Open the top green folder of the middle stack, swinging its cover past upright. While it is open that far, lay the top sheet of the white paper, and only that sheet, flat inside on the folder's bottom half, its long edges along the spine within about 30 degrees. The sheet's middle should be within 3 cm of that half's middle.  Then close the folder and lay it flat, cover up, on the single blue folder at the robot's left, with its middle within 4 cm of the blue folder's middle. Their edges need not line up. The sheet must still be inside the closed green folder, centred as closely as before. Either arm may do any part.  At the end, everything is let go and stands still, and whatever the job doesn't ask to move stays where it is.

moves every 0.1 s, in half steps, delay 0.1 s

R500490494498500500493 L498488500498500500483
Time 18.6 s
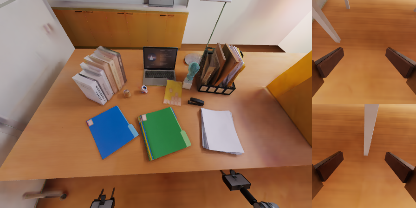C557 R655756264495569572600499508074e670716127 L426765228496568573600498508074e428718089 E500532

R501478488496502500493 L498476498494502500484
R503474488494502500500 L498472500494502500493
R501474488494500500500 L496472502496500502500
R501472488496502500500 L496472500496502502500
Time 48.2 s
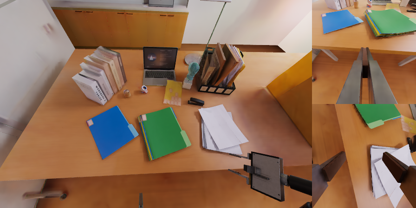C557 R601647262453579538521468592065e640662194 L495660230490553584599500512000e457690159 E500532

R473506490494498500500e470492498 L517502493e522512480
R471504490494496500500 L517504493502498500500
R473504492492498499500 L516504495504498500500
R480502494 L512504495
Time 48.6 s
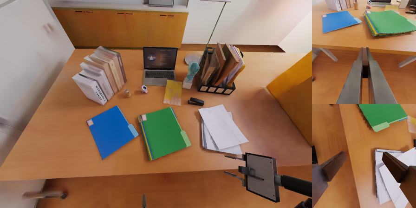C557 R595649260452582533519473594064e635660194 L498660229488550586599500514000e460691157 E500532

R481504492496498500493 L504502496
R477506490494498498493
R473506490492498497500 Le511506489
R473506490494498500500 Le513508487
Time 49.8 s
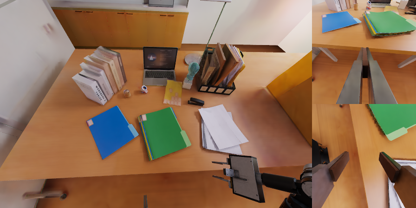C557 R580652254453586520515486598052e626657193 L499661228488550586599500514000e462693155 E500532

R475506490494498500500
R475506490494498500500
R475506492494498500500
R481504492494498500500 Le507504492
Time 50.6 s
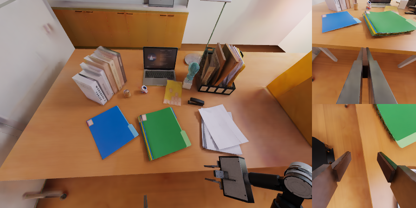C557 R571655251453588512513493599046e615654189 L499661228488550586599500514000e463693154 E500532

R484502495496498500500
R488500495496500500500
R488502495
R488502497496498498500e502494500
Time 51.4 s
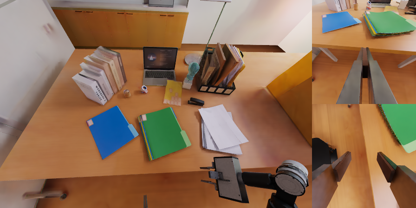C557 R567656250454589508512497599045e612651188 L499660229488550586599500514000e462692153 E500532

R494500498
R494500498
R494500498498498500500 Le507504492
R496500498 Le507504492
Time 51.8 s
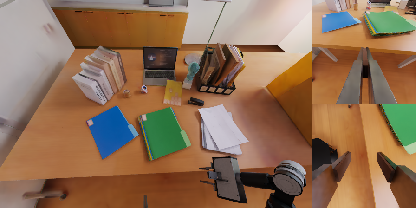C557 R565656249454589507511498599045e611651187 L499661229488550586599500514000e462692152 E500532

R496500500
R494500500
R494500498498500500500e512498505
R494500498e512498507
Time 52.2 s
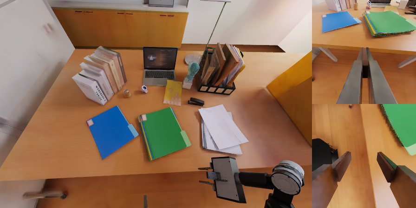C557 R564657248454588506511499599045e610650187 L499661229488550586599500514000e463693152 E500532

hold
R496500500498498498500
R494500498
R496498498498500500500
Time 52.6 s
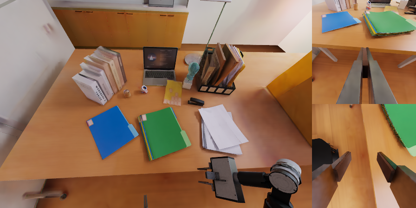C557 R564657248454589505511499599045e611650187 L499661229488550586599500514000e463693151 E500532

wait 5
B504497502
B508494504
B511491505
B514488506
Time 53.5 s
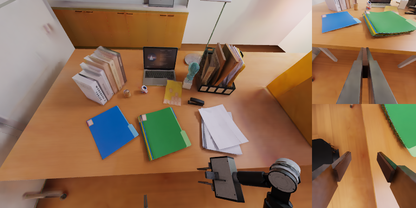C557 R564657249454589505511500599045e611650188 L500661229488550586599500514000e463692152 E500532

B516487507
B516486507
B516486508
B516486508
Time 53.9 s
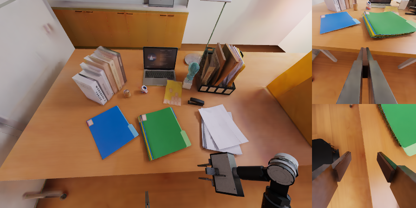C557 R565657253454589504510500600045e613650192 L501661233487550585599500515000e465692155 E500532

B516486508
B516486508
B516486508
B516486508
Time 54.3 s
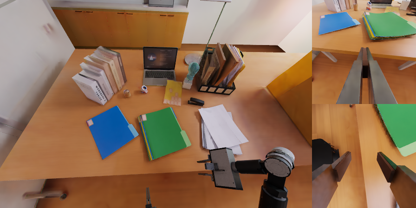C557 R565657257454589504508500600045e614650197 L502661236486550585599500516000e467692158 E500532

B516486508
B516487508
B516487508
B516487508
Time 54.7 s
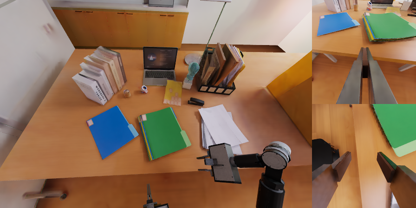C557 R566657262454589503507500600045e615650202 L502661240485550585598500518000e469692161 E500532

B516486508
B516486508
B516486508
B516486508
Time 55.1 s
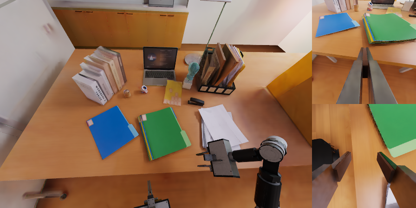C557 R566657266454589502506500600045e617650207 L503661243483550585598500519000e470692164 E500532

B516486508
B516486508
B516486508
B516486508
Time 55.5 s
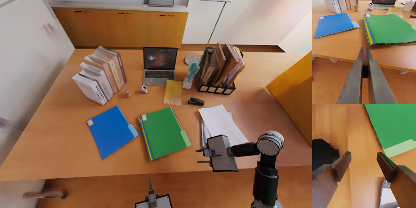C557 R566657270454589502504500600045e618650212 L503661246482550585598500521000e472692167 E500532

B516487507
B516487508
B516487508
B516486508
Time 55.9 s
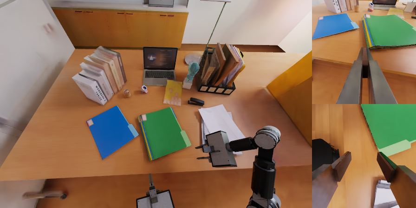C557 R566657275454589501503500600045e619650217 L504661250481550584598500522000e474692170 E500532

B516486508
B516486508
B516486508
B516486508
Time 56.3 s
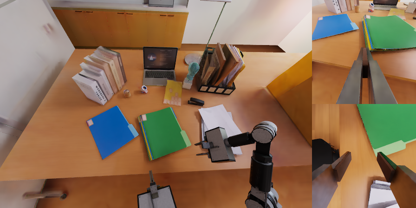C557 R567657279454589500501500600045e620650223 L504661253480550584597500523000e475692173 E500532

B516486508
B516486508
B516486508
B516486507
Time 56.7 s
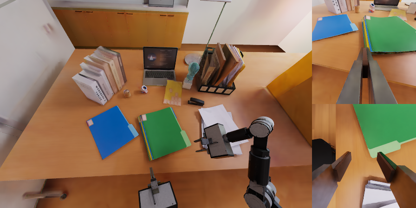C557 R567657283454589500500500600045e620650228 L505661257479550584597500525000e477692176 E500532

B515486507
B515487508
B515487508
B516487508
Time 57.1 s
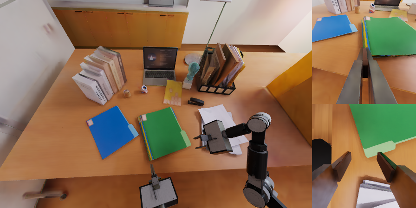C557 R567657287454589499498500600045e621650233 L505661260477550583597500526000e479692179 E500532

B516486508
B516486508
B516486508
B516486508
